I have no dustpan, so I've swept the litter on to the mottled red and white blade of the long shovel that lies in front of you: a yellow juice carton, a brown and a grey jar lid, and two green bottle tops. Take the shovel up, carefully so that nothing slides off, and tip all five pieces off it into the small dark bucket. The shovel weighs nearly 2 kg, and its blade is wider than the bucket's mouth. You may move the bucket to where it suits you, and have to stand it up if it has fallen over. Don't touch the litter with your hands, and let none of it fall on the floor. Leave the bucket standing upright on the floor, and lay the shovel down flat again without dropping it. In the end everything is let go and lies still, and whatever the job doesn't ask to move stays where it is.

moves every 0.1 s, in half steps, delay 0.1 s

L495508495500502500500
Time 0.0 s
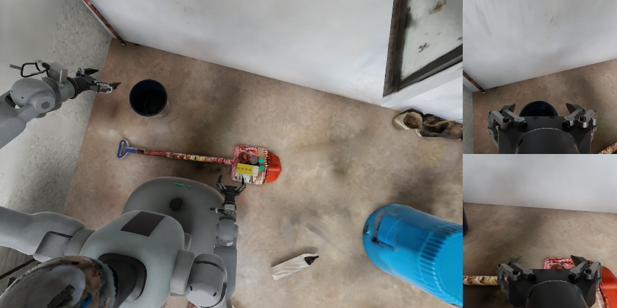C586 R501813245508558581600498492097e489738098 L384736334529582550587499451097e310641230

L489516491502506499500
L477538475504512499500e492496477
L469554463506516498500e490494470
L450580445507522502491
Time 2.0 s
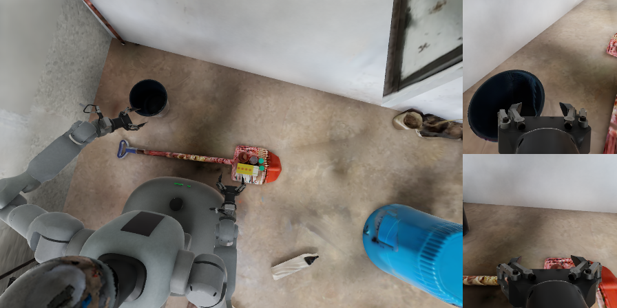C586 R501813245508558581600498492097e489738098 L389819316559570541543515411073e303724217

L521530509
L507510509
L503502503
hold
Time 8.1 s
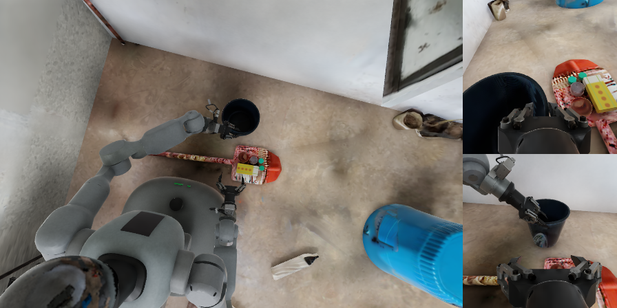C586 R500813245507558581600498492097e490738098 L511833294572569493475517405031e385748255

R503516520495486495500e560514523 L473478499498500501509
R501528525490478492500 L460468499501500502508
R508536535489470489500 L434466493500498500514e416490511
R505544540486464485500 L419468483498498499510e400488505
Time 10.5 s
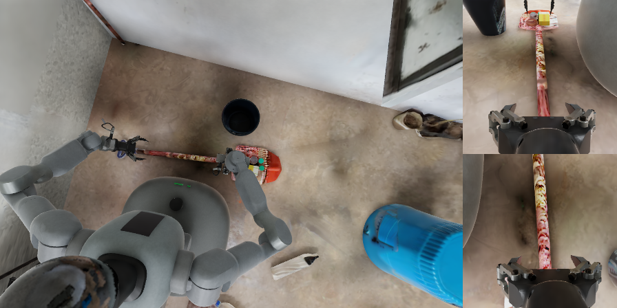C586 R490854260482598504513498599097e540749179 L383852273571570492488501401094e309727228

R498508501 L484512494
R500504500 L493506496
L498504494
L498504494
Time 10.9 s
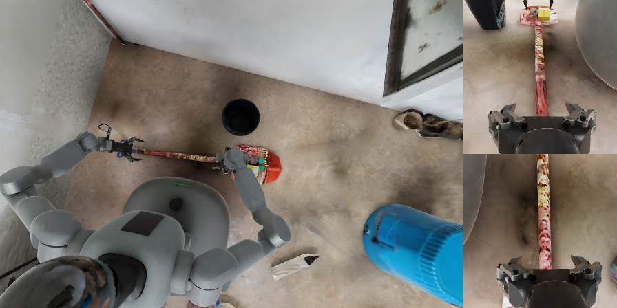C586 R490855259483598502510500599097e539750181 L380854272571570492488500401095e309728228

L499504496
L499504496
L497502497
L497502497
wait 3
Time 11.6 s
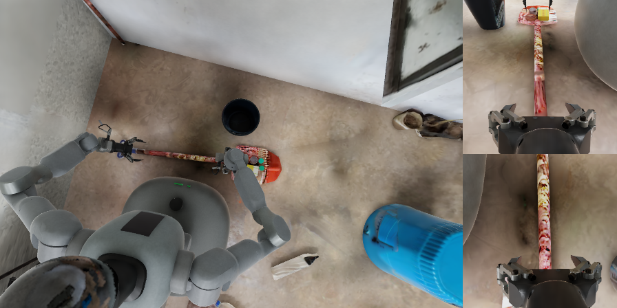C586 R490855260483598502510500599097e539750181 L380854272570570492488500401095e309728228

R500508500500498500494 L500508500
R500516500500498500494 L500518500
R500538500500500500483 L500538500500500500484
R500554500500500500486 L500552500500498500484
R498564492498502501478 L498560501501498502475
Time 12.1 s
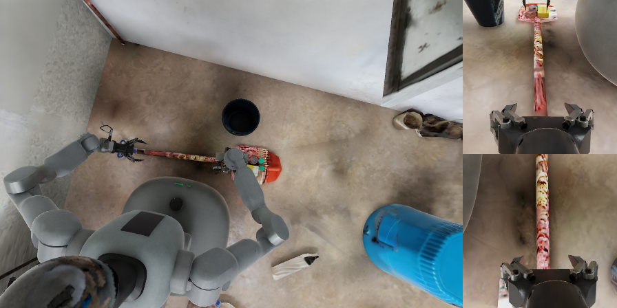C586 R490859261483598503509499600085e538751182 L380859271571570492488500401086e312732228

R497566490498502501485 L495562504501500502484
R498554492498500501486 L495552505500500500486
R500544492498500499493 L493542506500498500493
R501528496499500498460e481514499 L493526504501498502460
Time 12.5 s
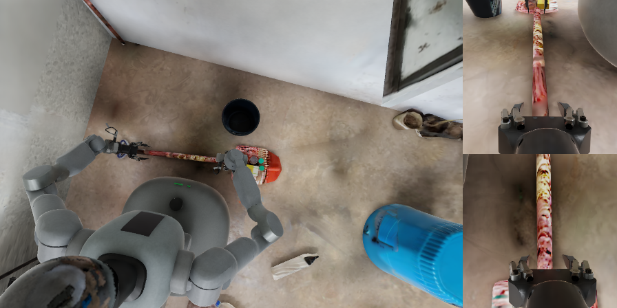C586 R490871260483598502509499600065e533754184 L381870271571570492489500401064e320741229

R499516496500500500460e486512495 L495514504501500502460
R497506497499502502460 L499504504500500500460
R499502498498502501466 L501500502500500500466e502506493
R500502500500502500470 L500500500500500500470e500506492
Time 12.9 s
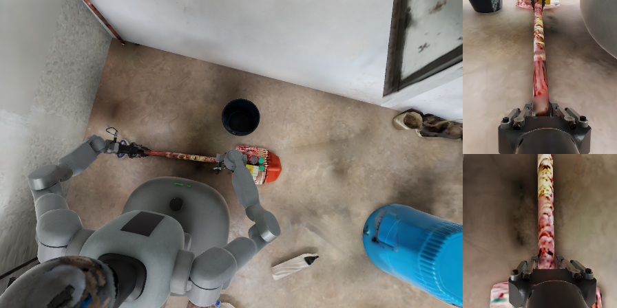C586 R490873260483599502509500600031e531756184 L380873271570571492489500401031e322743230

R499502498500500500470 L502500501500500500470
R500502500500500500470 L502500501500500500470
hold
R500496500 L500494500
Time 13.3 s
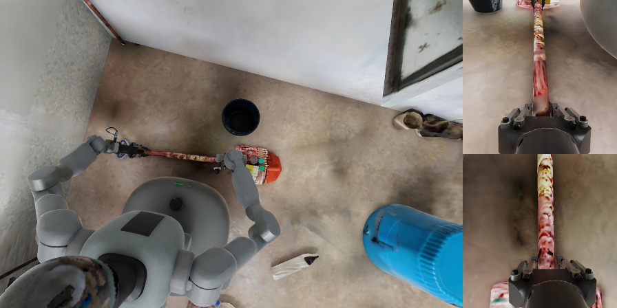C586 R490873260483599501509500600031e531756184 L380873271570571492489500401031e322743229

R500488500 L500486500
R500470500 L502466501
R501452502 L503448503
R500430508503500503490 L505424509504500499490
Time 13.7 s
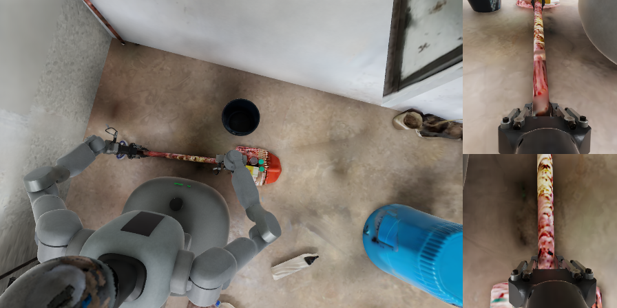C586 R489871258483599500509501600031e532755183 L379870270569571491489498401031e319740228

R503414510 L505408509
R503400512 L507392511504500499490
R504394513503500503490 L507386511502500501490
R506390515 L510382512
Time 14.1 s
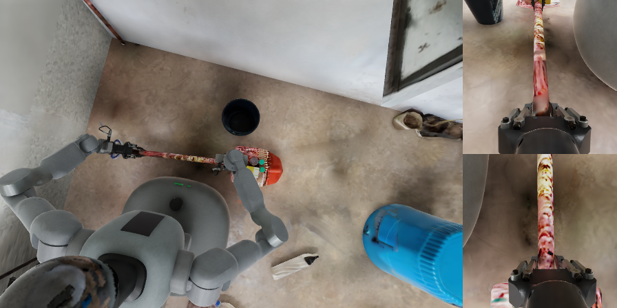C586 R489854258481598500510502600031e539750180 L379850270568573491489498401031e306724225

R508390514 L510384512
R506390513505500503490e531470491 L507384511504500501490
R504392513505498503490e531468493 L507384509
R496400516505498503490 L499392504502500501490
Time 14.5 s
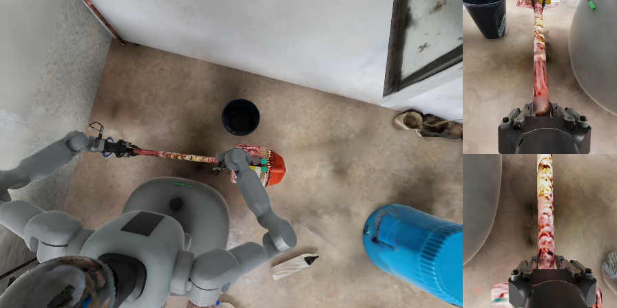C586 R489837258479598500509502600031e544745179 L379831270567574492489498401031e299709223

R486406518505496503490 L488400503502498501490
R471422523505492503490 L472414495502494501490
R458434528505490503490 L458426489502492501490
R440452531503488503490e498484559 L439444482503488503490
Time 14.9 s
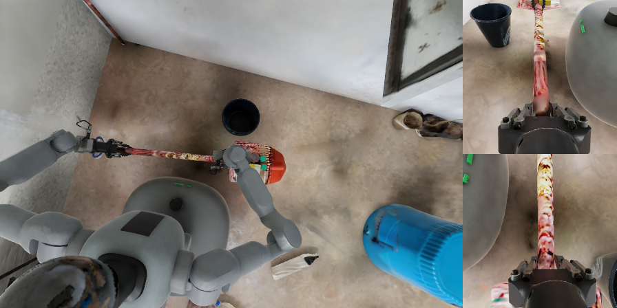C586 R485822260477597500506501600031e547741182 L375814268566575494492499400031e294691220

R428464532504484505490e492484571 L429456474502486506490
R422474534501482504490 L425464469500484506490
R420480533501482504490 L423468467499484504490
R418480535502482506490 L425468469501484504490
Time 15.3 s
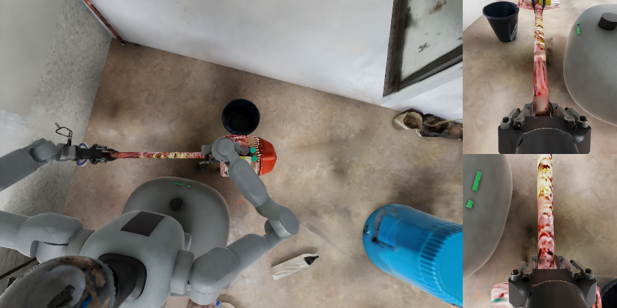C586 R471816265475597498496501600031e544740194 L361805262564576501503499400031e294672216

R420478534502482506490e473486576 L427468468502484506490e521414502
R423478536501482504490e474476580 L433468469502484506490e524420504
R425478535501482504490 L435468468500484506490
R424480533501482504490 L440468469499484504490
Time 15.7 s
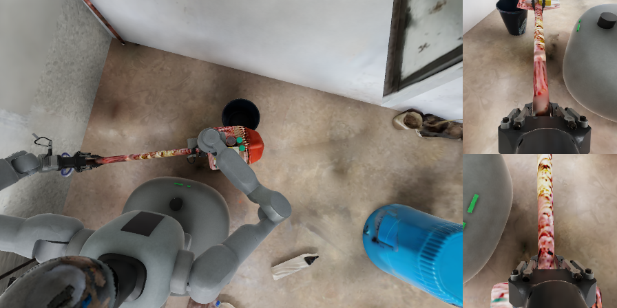C586 R456813271472596495484500599031e538739208 L347799255562578509515500401031e298656216

R426480533501482504490e461478569 L442468470499484504490
R427478537502482506490e464468572 L446470471502484506490
R432478538502482506490 L451470472502484506490
R436480532501484504490 L457472472499484504490e509466466
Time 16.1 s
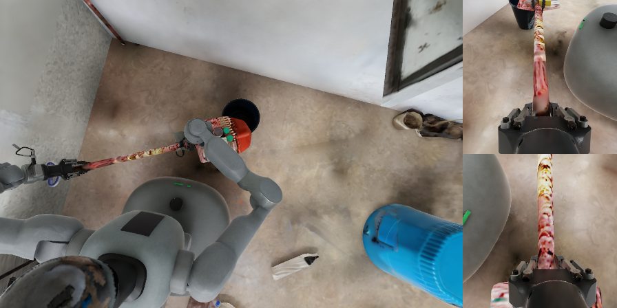C586 R442811277470595491473500596031e529736221 L336793249558580516526500403031e302646214

R438480532501486504490e460468557 L460474476499486504490e507472459
R450480530503488503490e471458554 L469478484501488504490
R464482527502490501490 L478480489502490501490
R478486517501492502490 L488486495502494501490
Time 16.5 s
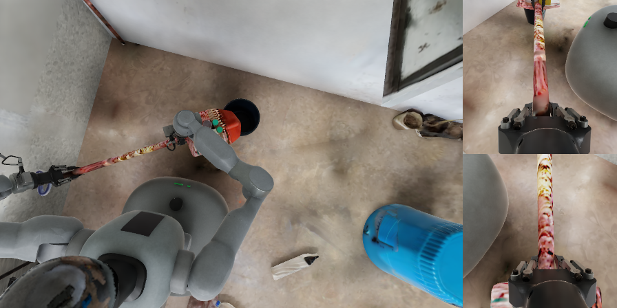C586 R430809283468594488463499593031e522731231 L329789243554582521536500407031e303640208

R485488514 L491490498e496496464
R492488510e503472518 L497492503e494500464
R495488505e506472515 L497494505
R502488506 L500496506
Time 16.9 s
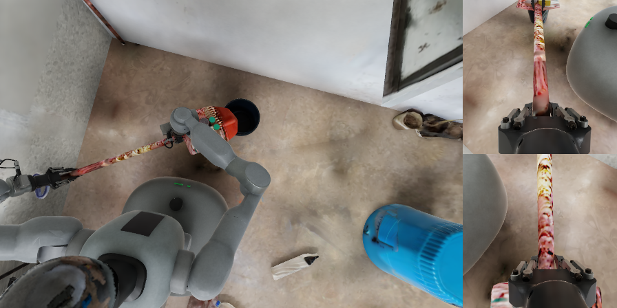C586 R428809284468594487461499592031e520729234 L328788243553582522537501407031e303640204

R501490504 L501496504
R499490504 L501496504
R499488504 L499496504
R499490504 L499496504
R499492502
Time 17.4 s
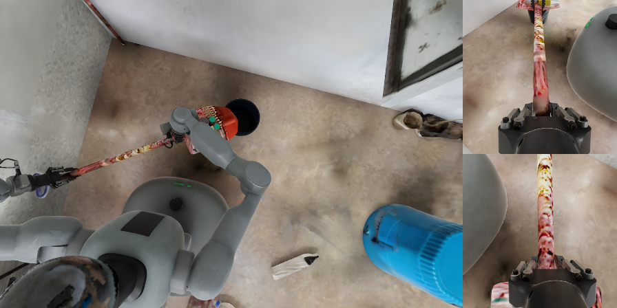C586 R428808284468594488461499592031e520727234 L328788243553582522537501407031e303639204

R498496501
R498496501
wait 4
R500496500 L502490499499500502490
R501492502501500502490 L502480501
R501482504498500507490 L510454506498500507490
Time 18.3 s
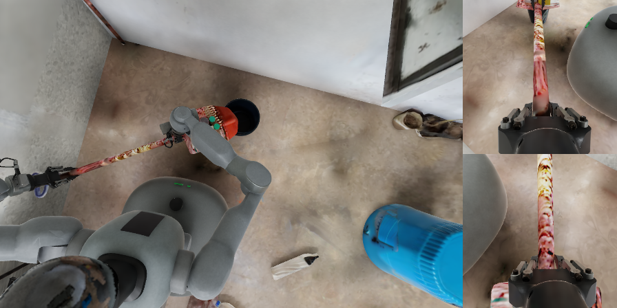C586 R428807284468594488461499592031e521726234 L328786243552582522537502407031e305637203

R506474507497500511490e523472502 L517434508496498509490e540440450
R509464510496502516490e531466500 L527404513495500514490e563418435
R518462512496502516490 L536388519496500516490
R522464511497502518490 L545380521497502518490
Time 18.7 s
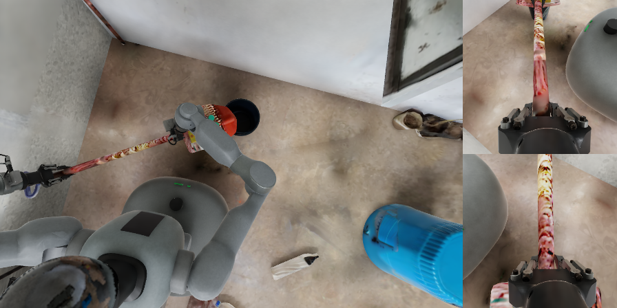C586 R428800285459590486461497592031e525723234 L329771245544588519537502407031e315624194

R522462513495502518490 L550384522497502518490
R522466511494502516490e525478493 L549396520497502518490
R521470509494502514490e524474497 L547406518496502516490
R522474506495502512490 L544420515497502511490
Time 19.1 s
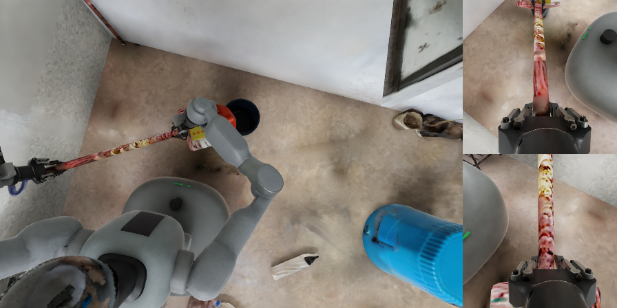C586 R431792287447583483462495592031e530720232 L338748249533593516537503407031e337608185

R521478507494502510490 L539430514497502511490
R518478505494500510490 L537436513497500511490
R517478508494502510490e515476500 L535438515499500511490
R517476508494502510490e515472502 L535440515498502509490e526504451
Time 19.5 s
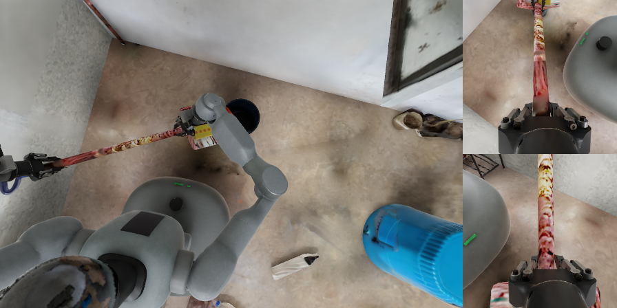C586 R434786288441578480462495592031e533718231 L345733251525596513536504407031e354602179

R521478507496502509490 L537442515496502509490e506512446
R519480507496502509490 L540440518498502509490
R519478509494502510490 L540438518498502509490
R517476510494502510490e509476502 L538440518498502509490e505508472
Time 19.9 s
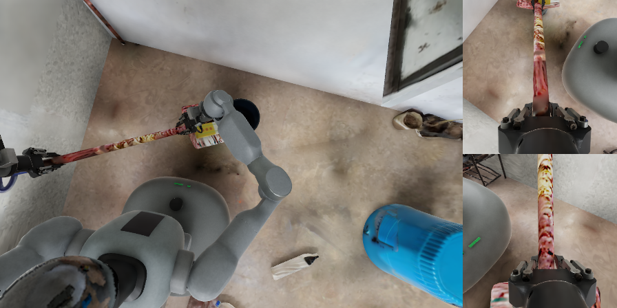C586 R438781289436574478463495593031e535714231 L352721254518598511536503407031e360602171

R519478509494502510490e511472503 L539442520498502509490e484512473
R522478511496502509490 L543442519498500509490
R521480509496502509490 L545442519496500509490
R519480509494502510490 L543442521496502509490e492502500
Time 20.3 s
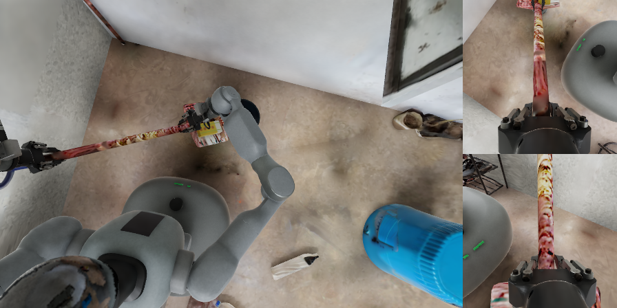C586 R441776291431569476463495593031e537711231 L360709257511599508536504407031e362603168

R520478511495502512490e505478503 L543442521499502511490e471504502
R520478513497502511490e507474504 L543444521500502508490
R524482512496502509490 L545448521498502509490
R519488507496502507490 L538456518498500507490e487496522
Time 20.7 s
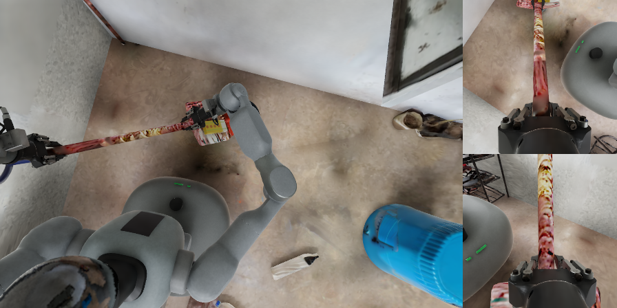C586 R445771292426563475463494593031e538708231 L369698260504600506535504407031e363602169

R515490508496502507490 L533464516498500507490e468500519
R510492506497502505490e502478506 L522476513
R506496507e502472506 L515482510
R504502501 L507492504
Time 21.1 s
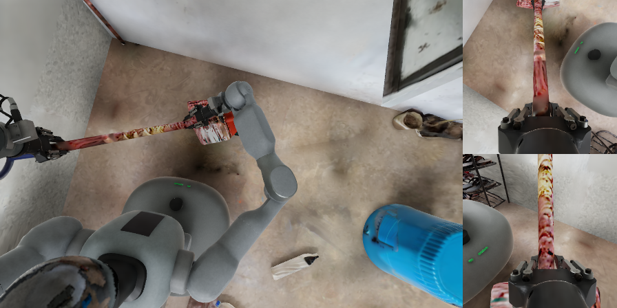C586 R447769293424560474464494593031e538706231 L374692262500600504535504406031e362602172

R502504499 L505496503e485502504
R502504499 L503498503e482502503
L503498503
L502498501
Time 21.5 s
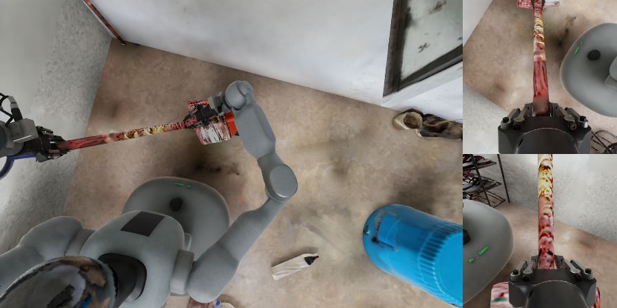C586 R447768293424560474463494593031e539704232 L375692263500600504535504406031e360602173

hold
hold
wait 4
R501506496499502498490 L493512498501502498490
R502510491499504496490 L486522495501504496490
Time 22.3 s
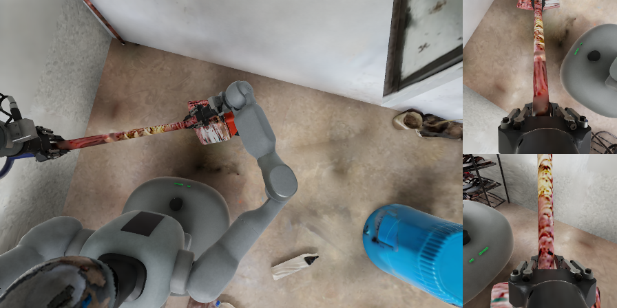C586 R447769293424560474464494593031e539704231 L375692263501600505535504406031e359602172

R506524476501506489490 L469554484501506489490
R509534464504508484490e534472474 L457580479502508485490
R517546450504510476490e542468464 L446620469500510479490
R524556444505512472490 L441646468501512475490
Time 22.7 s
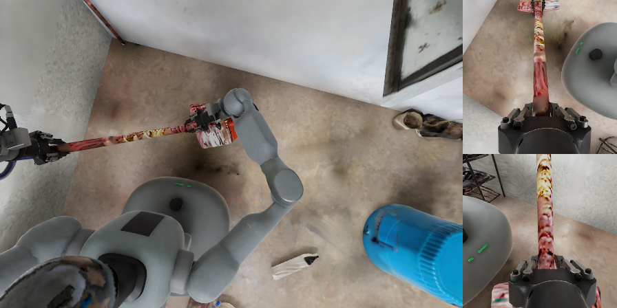C586 R448774289428566480470496595031e544702227 L368703262510599508529505405031e347607171

R529566438504512470490 L448668469500514471490e376564516
R533568439506512469490 L460674474502514470490
R542568441507512471490 L476676482502514470490
R547568444505514472490 L489674489500514471490
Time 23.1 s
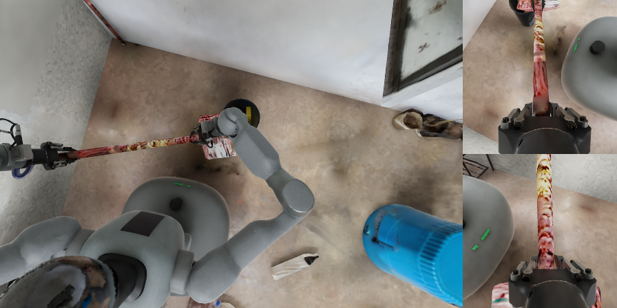C586 R454787279441580490480497598031e551698219 L358736259530595509519504402031e323620176

R557564445503514472490 L509664502498516471490
R562562448501516475490 L522656511497516474490
R576558452500518479490e530512444 L543644521496518478490e425618627
R584556452499518482490e529514440 L559634527497520480490e439638616
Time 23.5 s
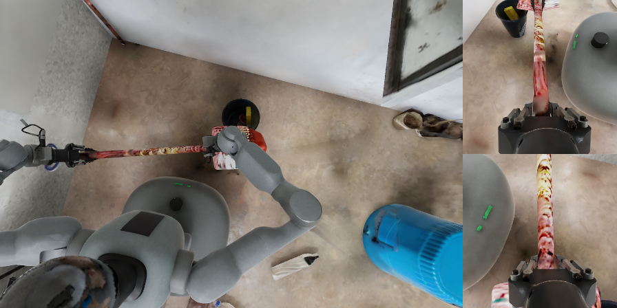C586 R466800270457590498492499600031e556698211 L360769261548587505507502400031e304640197

R588556459499518482490 L572626536497520480490
R587556463499518482490 L575626538497520482490
R573574465500514484490 L566632528498516484490
R559586471500510485490 L553638521498512486490
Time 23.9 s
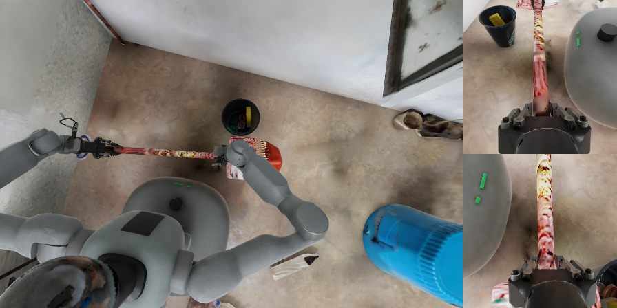C586 R483812263469595502505500600031e561700201 L374796269559580497493501400031e294673215

R535604482499506488490 L530646510499506488490
R518614491501502489490 L514650506499502490490
R503624495502500491490 L499654498498500492490
R499630496500498492490 L496656495498500492490
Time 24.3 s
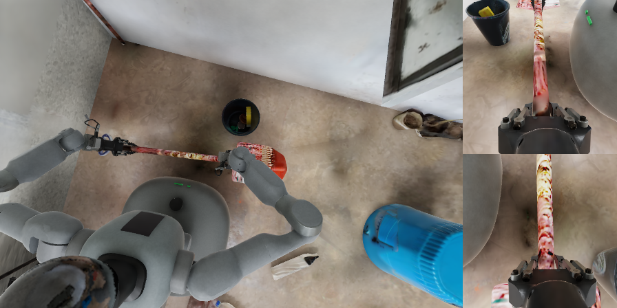C586 R490833260476597504511499599031e558708202 L380826272566575494488502401031e298705222

R496626501500496492490 L493652496498498494490e555630497
R498622501500496492490 L493646498498498494490e565626496
R496602501500498494490e456568514 L494622500
R496588501e461562509 L492602500499500498490
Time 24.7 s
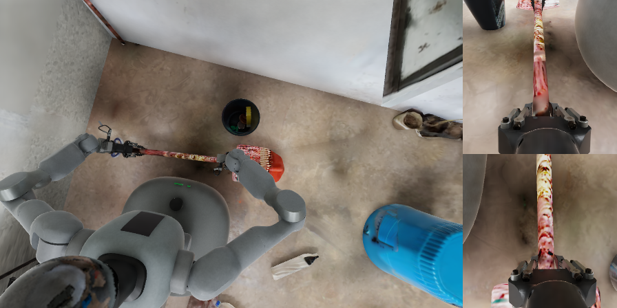C586 R490858259481598503510499599031e550721208 L380855271569572493489502401031e309730223

R495562505501498498490 L493570504
R496546507 L494550502
R497530503 L496532499
R500522500 L498522499
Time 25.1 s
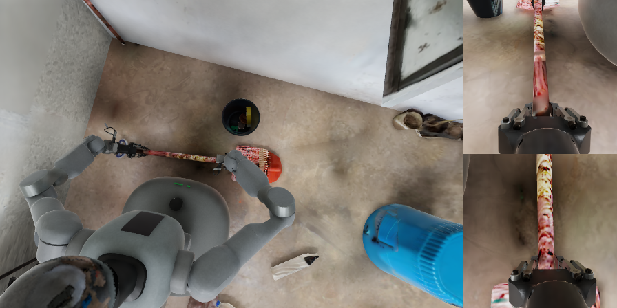C586 R490870259483598503510499599031e545729210 L380869271570571493489502401031e318742224

R500514500 L499512498
R500510500 L499508498
R500506500
hold
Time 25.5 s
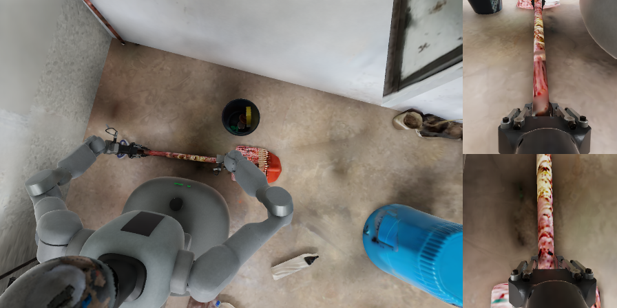C586 R489872259483598503510499599031e543731210 L380872271570571493489502401031e321744225

hold
hold
R500502500502498499530 L502498499499500498530
R500502500502498499530 L502498499499500498530
R502486499502498499529 L498484501500500500529
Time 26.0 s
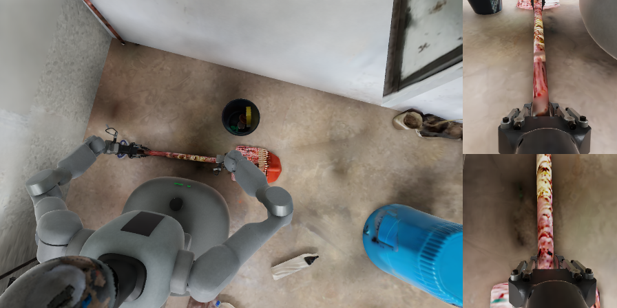C586 R489872260483598504510498599041e544730210 L380872271570571493489502401042e320743225

R502472491498500499512 L495472497500500500511
R504434493498500499511 L491438498499500498511
R502404493500500500508 L490412494499500498508
R504390493501500502513 L489396497501502498513
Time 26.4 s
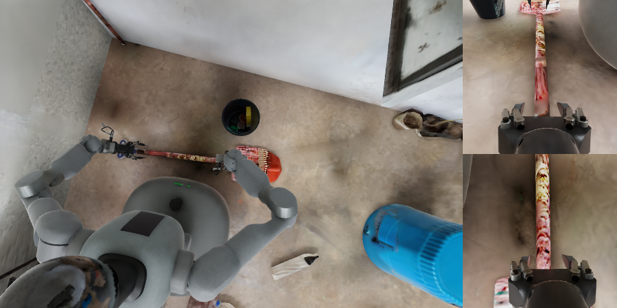C586 R490863260484599504510497599066e547726209 L377863272570571494490502401066e314737224

R504392491499500502509 L493396496499502498509
R502420493500500500508 L500424494499502498509
R500448494 L502450493
R499478488 L506480490
